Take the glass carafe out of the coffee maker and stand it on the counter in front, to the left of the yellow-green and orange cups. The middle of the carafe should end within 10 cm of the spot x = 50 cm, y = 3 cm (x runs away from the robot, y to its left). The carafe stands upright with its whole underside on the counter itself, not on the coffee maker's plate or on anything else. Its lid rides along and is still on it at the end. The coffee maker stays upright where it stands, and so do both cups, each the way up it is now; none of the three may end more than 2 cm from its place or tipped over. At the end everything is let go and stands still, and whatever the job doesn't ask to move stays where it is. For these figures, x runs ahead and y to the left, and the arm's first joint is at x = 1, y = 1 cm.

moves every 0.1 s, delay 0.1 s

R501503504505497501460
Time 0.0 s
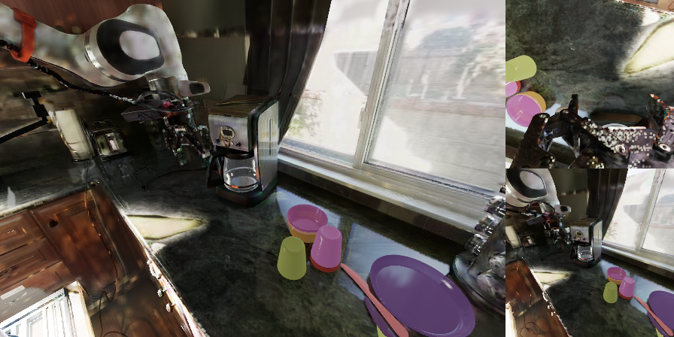C528 R461563373514599491416517552088e385472282

R501507509510494502460
R501511513516489504460
R500513514519487505464
R500513513521485505473
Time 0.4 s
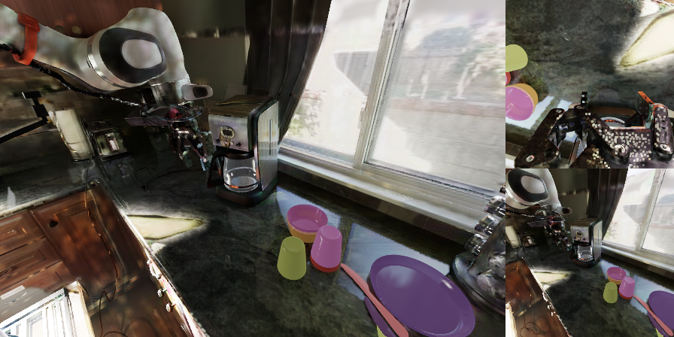C528 R462565377512599501413510548060e385472281

R498512513522485505483
R497511514523485504493
R497511515523485504500
R497511515523484504500
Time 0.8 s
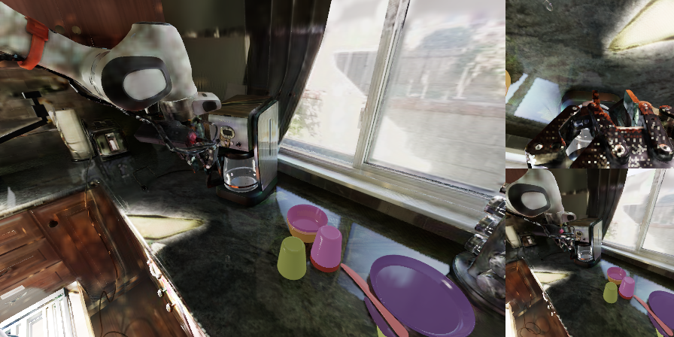C528 R463570382505597523407496536038e387473278

R497511515523484504500
R498511516523485504500
R499512517523485503500
R501514518522485503500
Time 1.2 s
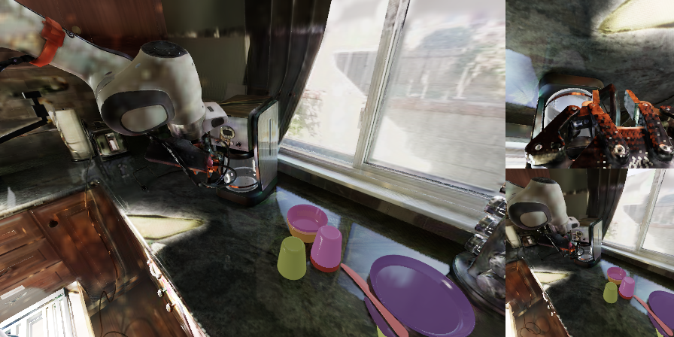C528 R462574387495589545403484520038e391473276

R502515519522485503500
R503515520522485502500
R504514521522485502500
R503513522522485503500
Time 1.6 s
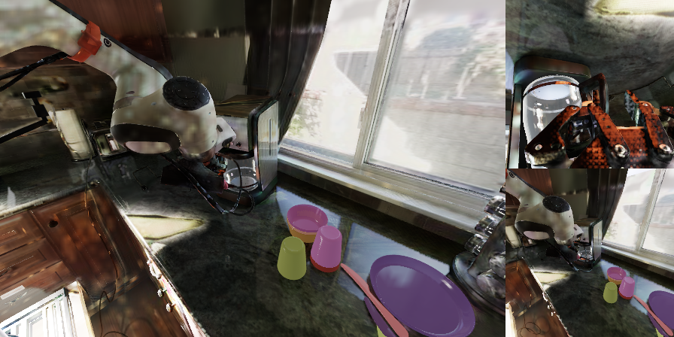C528 R461578391485578561403478504038e397473277

R505510523521485503500
R507505520516488501500
R508505519514490500500
R506503519514490501500
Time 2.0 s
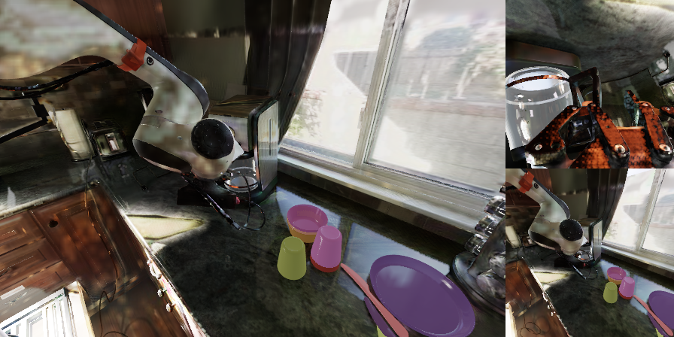C528 R460583395472563573404474485038e404474286

R504503518514491501500
R505503515512492501500
R506504514511493501500
R506503513511493501500
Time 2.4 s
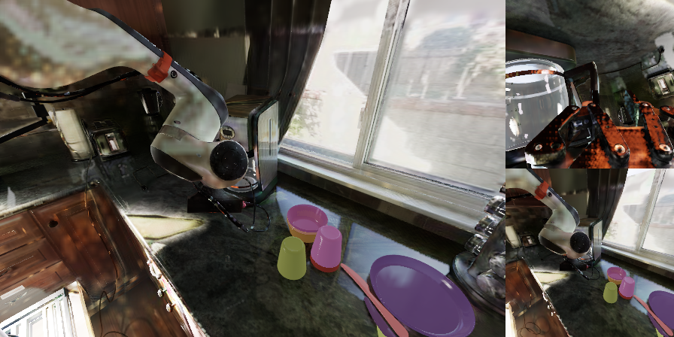C528 R460584398465554577407475475038e407475294

R506503513512493501500
R508502510510494500500
R509500507507496499500
R509498505505498499500
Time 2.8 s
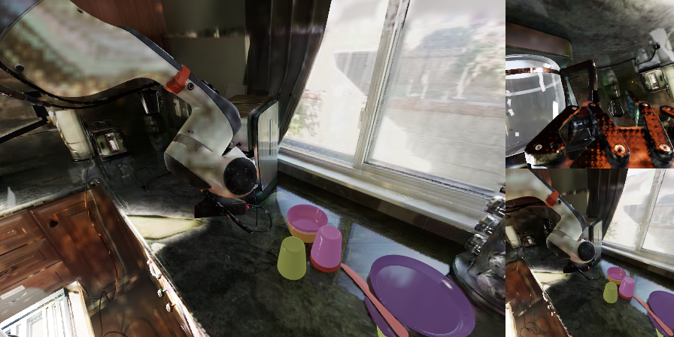C528 R459586401460547579409475468038e409477300

R507495505504499499500
R506493504504499500500
R505493504504499500500
R505495502
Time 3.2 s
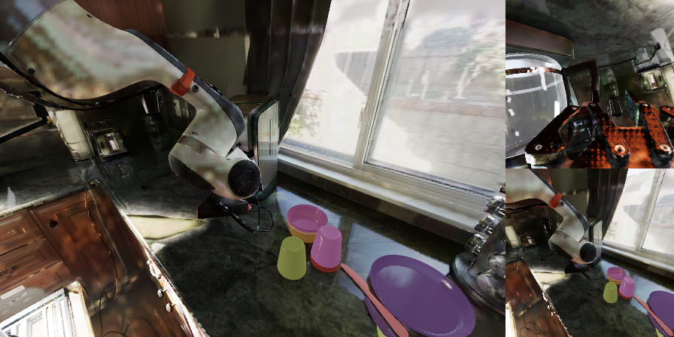C528 R460586401459545579409476466038e410477303

R504498501
R502500501
hold
hold
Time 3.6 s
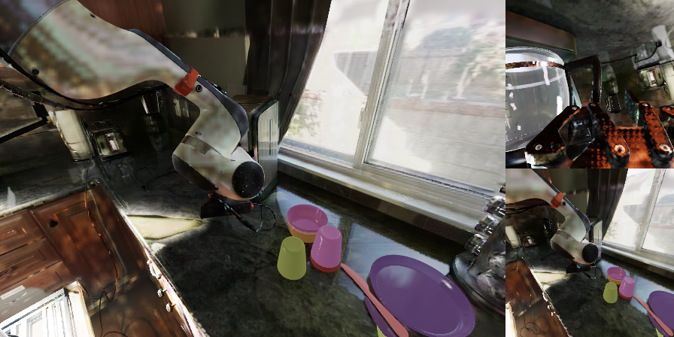C528 R461585402458544580409477465038e411478303

hold
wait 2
R499504507
R499507514500499500500
R498513523499497500500
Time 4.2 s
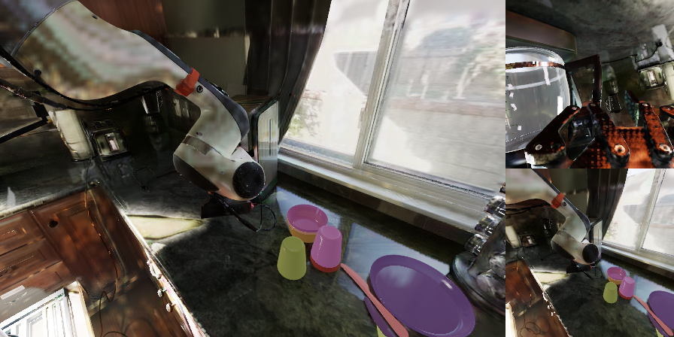C528 R462585402459543580409477465038e411478305

R496517530499495499500
R494519534499495499500
R492519533498496499500
R493516527498497499500
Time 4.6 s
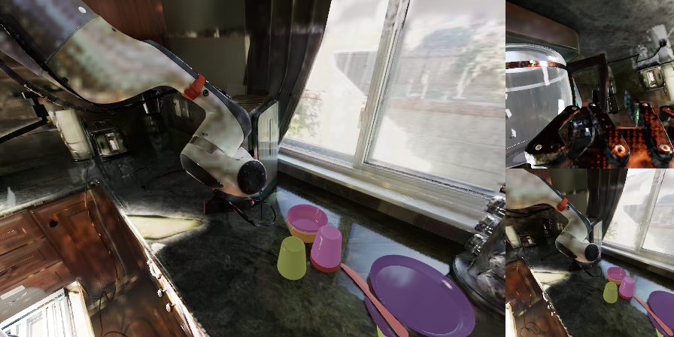C528 R461588410456543579410477462038e413481311

R493512522
R494508518
R494505515
R495504513
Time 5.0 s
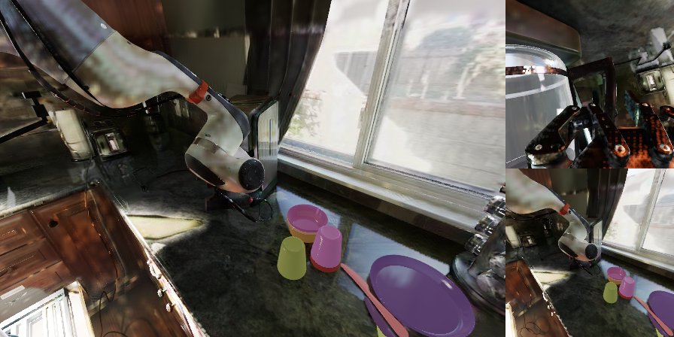C528 R459592416454544577411477460038e413483316

R496504510
R496504510
R496505510
R495505511
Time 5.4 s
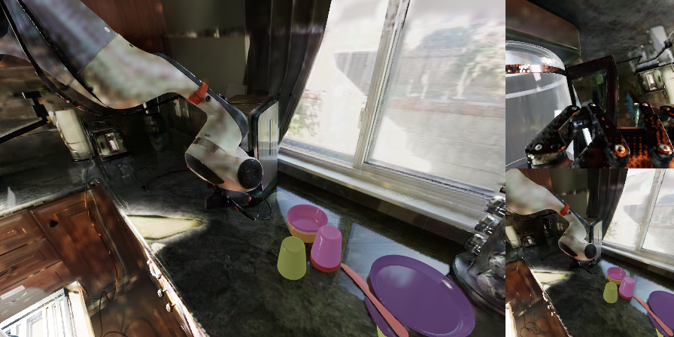C528 R457592419453543577411477460038e413484318

R496506509
R498505507
R500505505
R501504503
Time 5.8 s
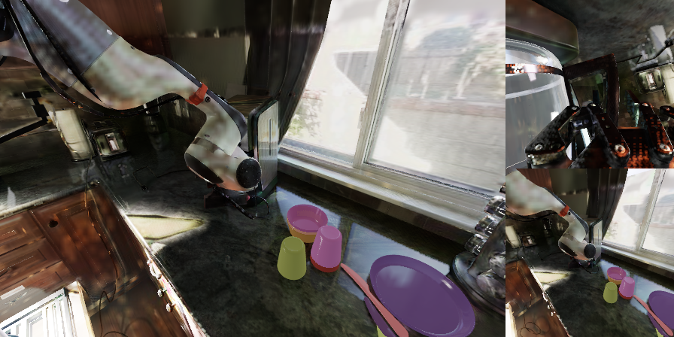C528 R456592420453542577412477459038e413485319

R501504503
R500504503
R500503503
R499502502
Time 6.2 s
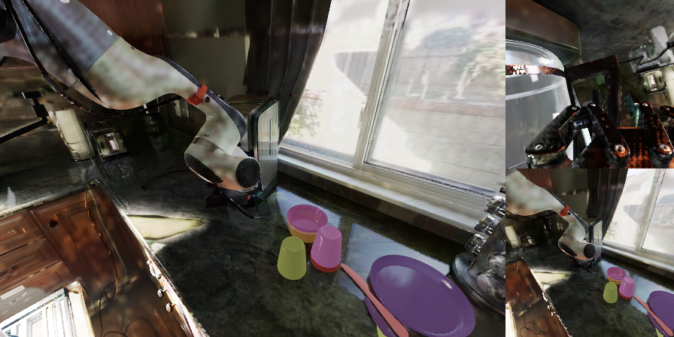C528 R456593421454544577411477460038e413485319

hold
hold
hold
hold
R501499499500501501462
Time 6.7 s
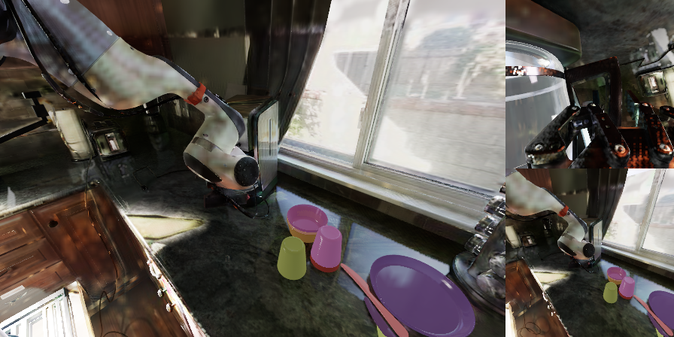C528 R456594421454544577411478460038e413485319

R501499499500501501462
R500499499500500501466
R499498499500500501475
R500500498500500500483
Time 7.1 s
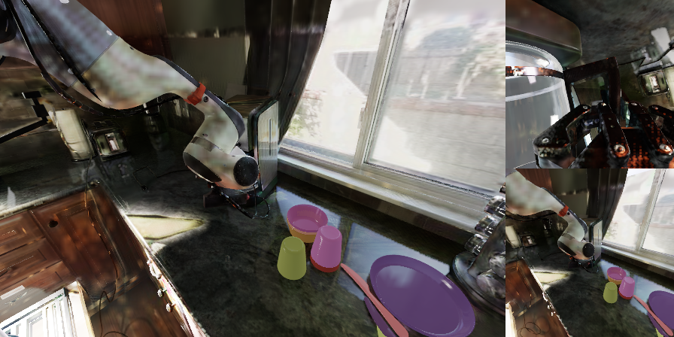C528 R456594422455544577411477461018e413485319

R500500498500500500483
R500500498500500500483
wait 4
R500497498
R500495498
R500493498
R500492498
R500492499
R500492499
R500492498
R500492498
R500492498
R500492499
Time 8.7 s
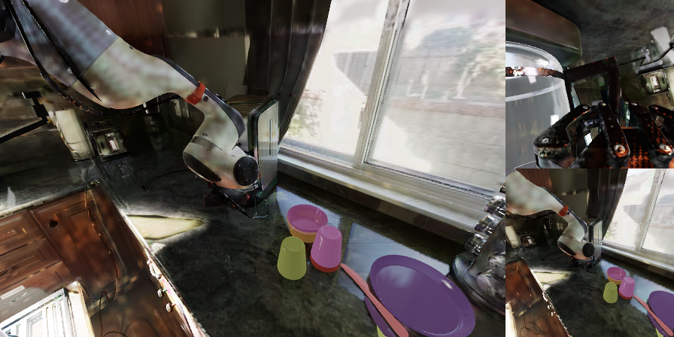C528 R456593421455545577411477461018e413484319

R499493499
R499493499
R498493500
R499494501
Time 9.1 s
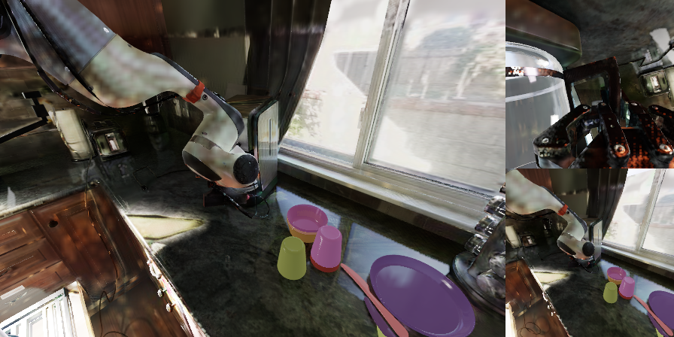C528 R456593421455545577411477462018e413484318

R499495501
R499497501
hold
hold
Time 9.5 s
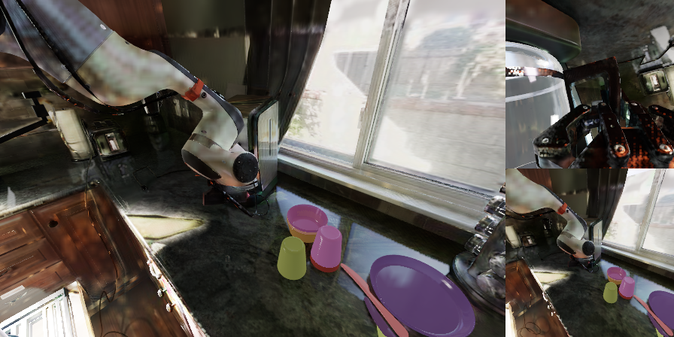C528 R456591421455545577411477462018e412484317

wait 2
R495501493
R491501486
R485500473
R482498462
R485496465
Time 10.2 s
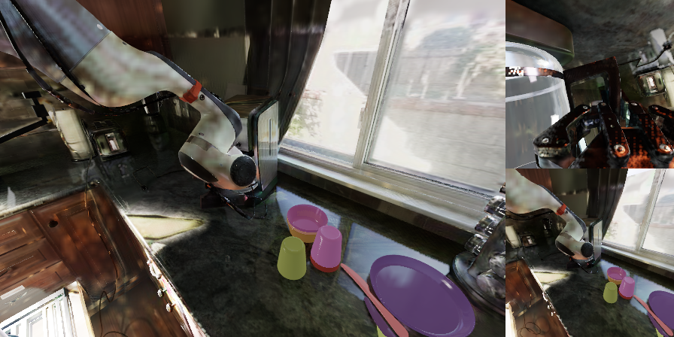C528 R453593417454545577411477460018e412482315

R486494461
R487494459
R488495460
R490495456
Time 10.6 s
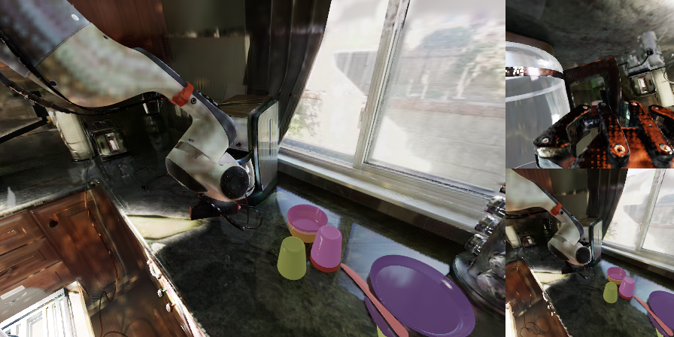C528 R449593408453544576412476460018e411479309

R492495454
R495495457
R499495455
R502494454
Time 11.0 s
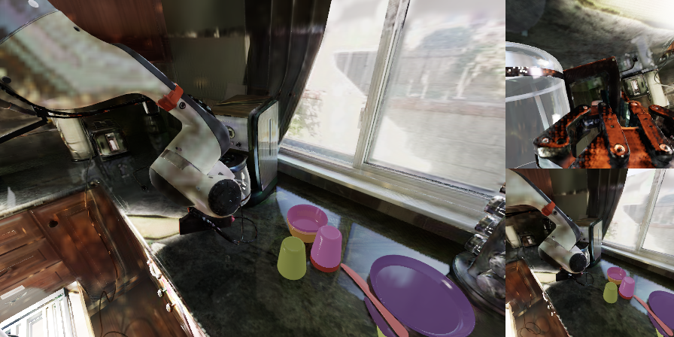C528 R445593393453544576412476459018e409476298

R504494457
R507494456
R508494456
R509494459
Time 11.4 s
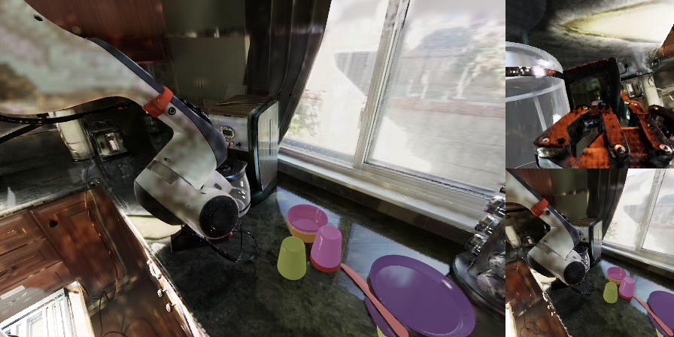C528 R445593380454546576411476460018e407474289

R508500463
R507504468503501501490
R506508473
R506507480
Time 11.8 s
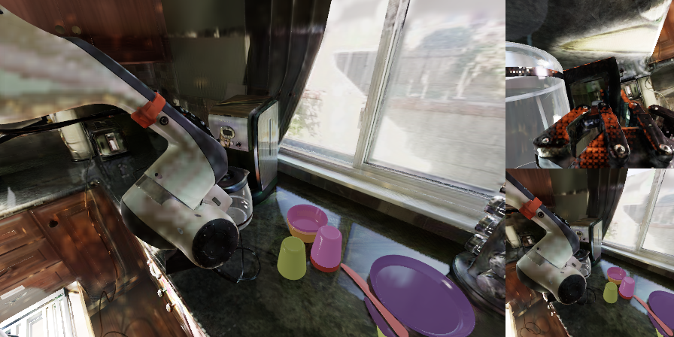C528 R447595368455546577411477461018e406474284

R506510487
R506512492
R506514495
R507514497
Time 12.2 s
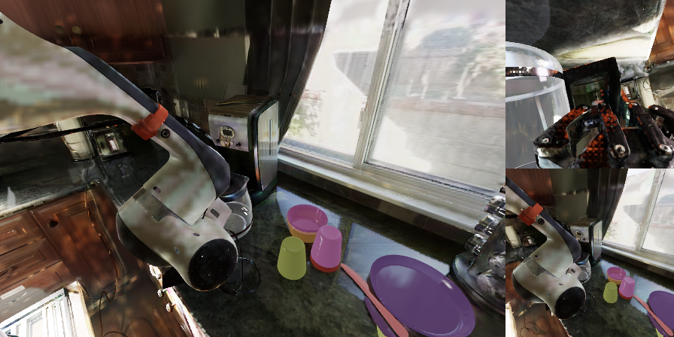C528 R446597364455545577411477461018e407474285

R509511498
R511509500
R513508502
R513508503
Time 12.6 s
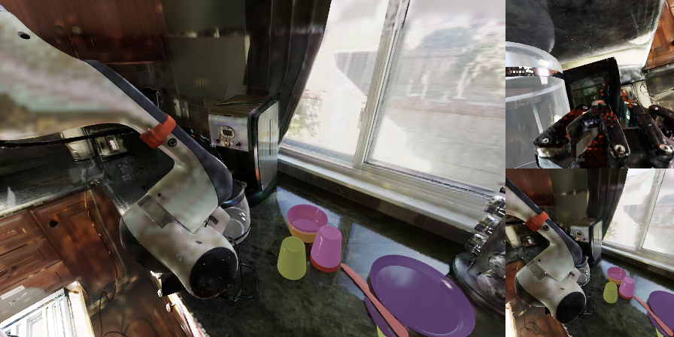C528 R445601362453546576412477459018e409475288

R514506504
R514504504
R515502504
R514501504
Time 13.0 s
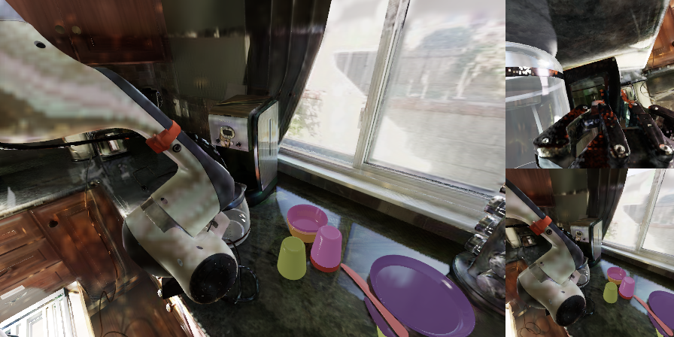C528 R445603362453545576412477459018e411475290

R514501503
R514501503
R512501502
R508501501
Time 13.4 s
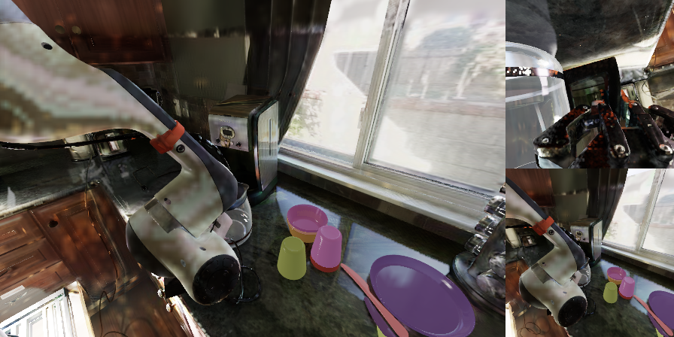C528 R447603363454544577411477460018e411476291

R504501501
hold
R499501500
R498501499
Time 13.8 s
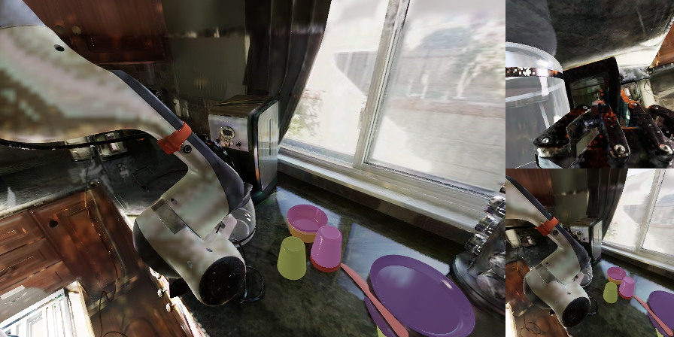C528 R449603363455544578411477461018e413476293

R498501499
R498501499499500500521
R498501499499500500521
R498501499499500500520
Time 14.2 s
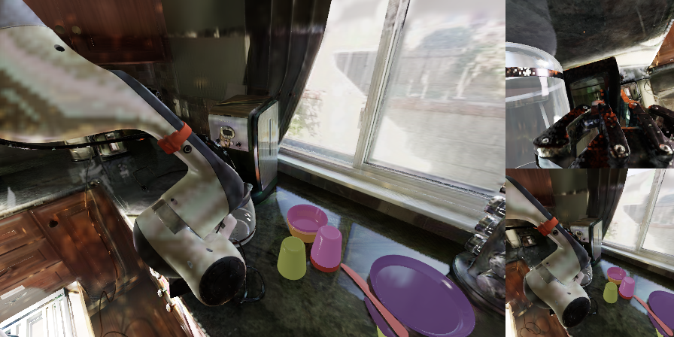C528 R449603363454544578411477460023e413476293

R498502499499500500511
R498502499
R498502499
R498502499
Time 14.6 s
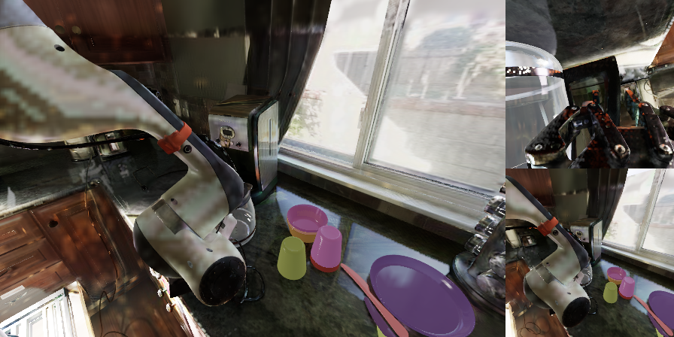C528 R449603363454543578411477460038e413476293

R498502499
R498502499
R498502499
R498502499
R498502499
R504496491
R510491483
R515484471
R520477463
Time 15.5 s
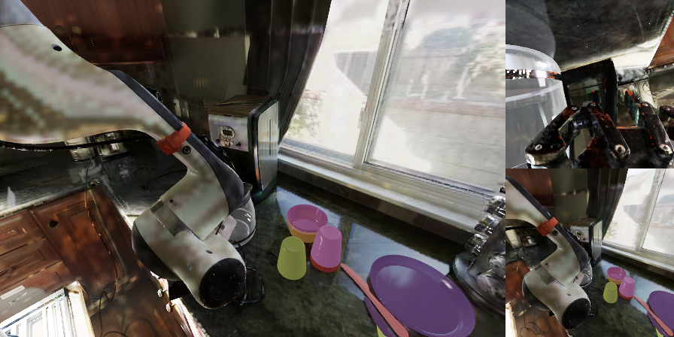C528 R449603361454544577411477460038e412476292

R519475466
R506472466
R492472465
R485475469
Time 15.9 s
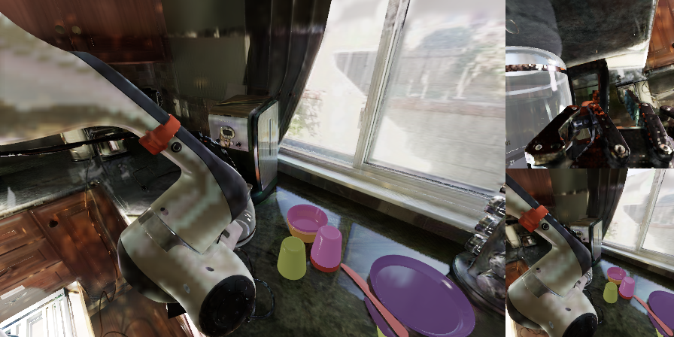C528 R454598350456546577410479461038e409475284

R477475471
R475476473
R475478476
R479481479
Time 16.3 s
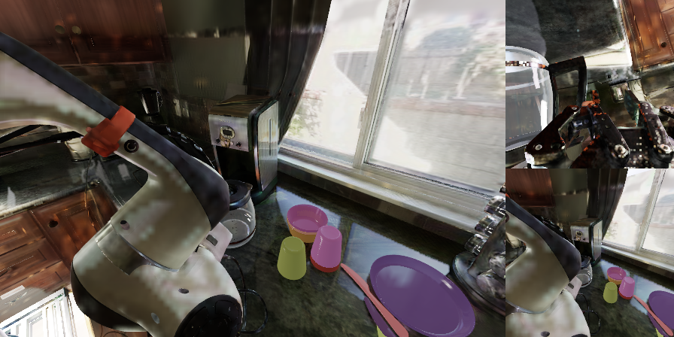C528 R448593342454545576411478460038e401474273

R483484483
R487487485
R489490487
R491492489
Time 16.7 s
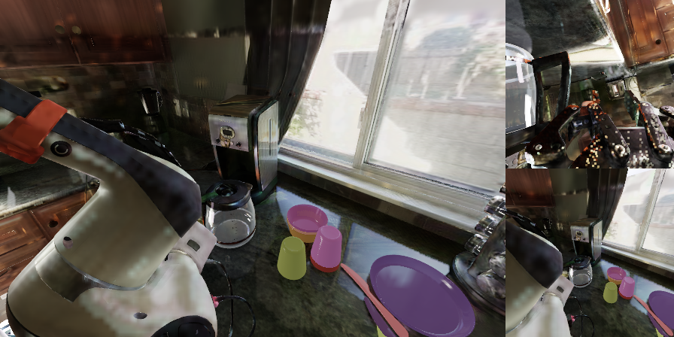C528 R443589337454544577411478460038e393475264

R492494489
R493494490
R494495490
R494495490
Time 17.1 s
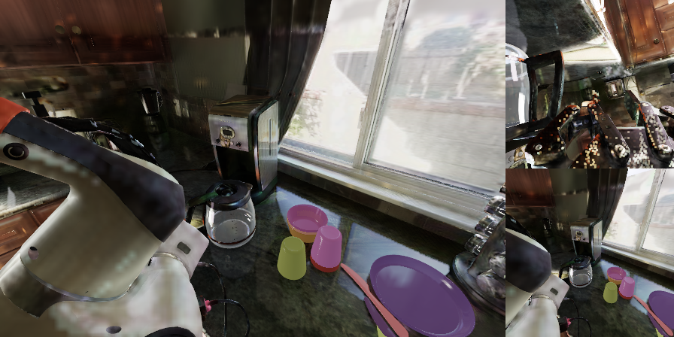C528 R441588335455544578411478460038e388476260

R496495492
R497496494
R498497495
R498498496
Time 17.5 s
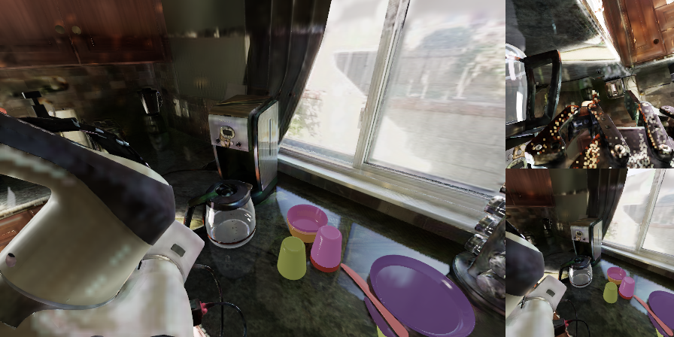C528 R440587334455544578411479460038e385476258

R499498496
R499498496
R499498498
R499498499
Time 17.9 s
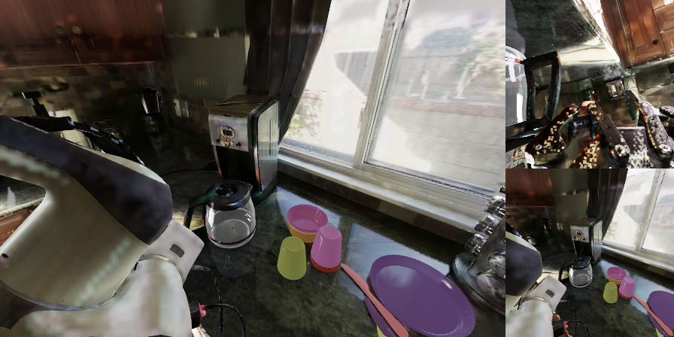C528 R440587333455544577411478461038e385476258

R499498500
hold
hold
hold
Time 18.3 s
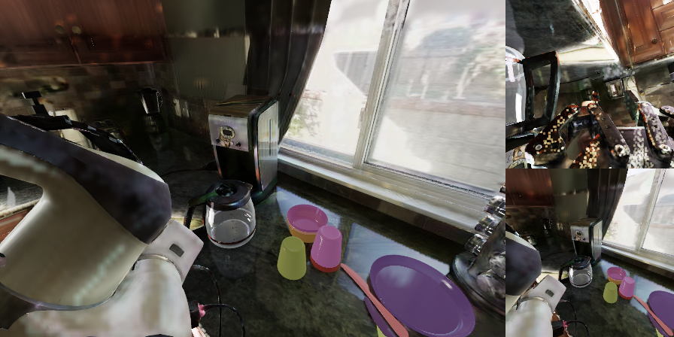C528 R439587333455544577411477461038e384476258

hold
hold
hold
hold
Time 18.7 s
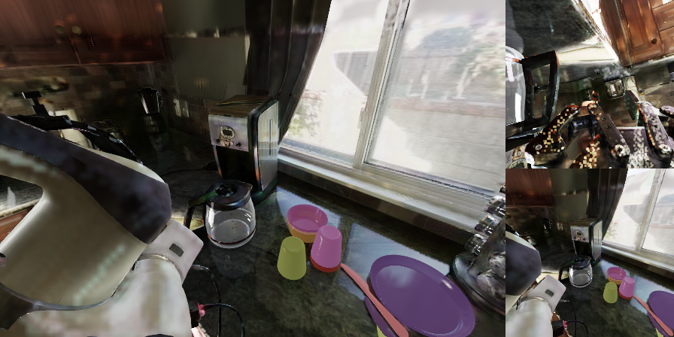C528 R439587333454544577411477461038e384476258

hold
hold
hold
hold
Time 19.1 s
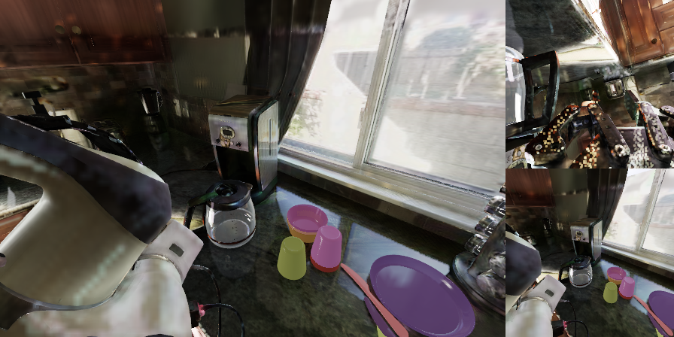C528 R439587333454544577411477461038e384476258

hold
hold
hold
hold
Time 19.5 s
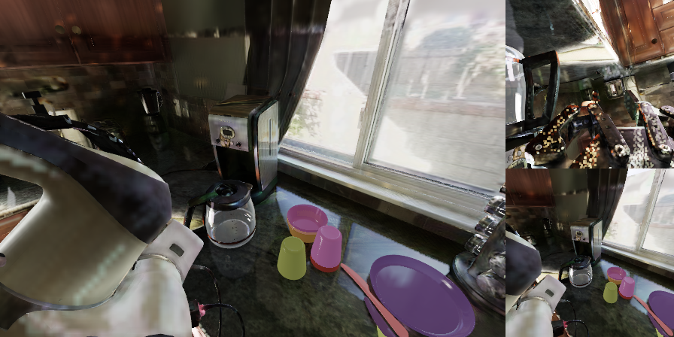C528 R439587333455544577411477461038e384476258

done
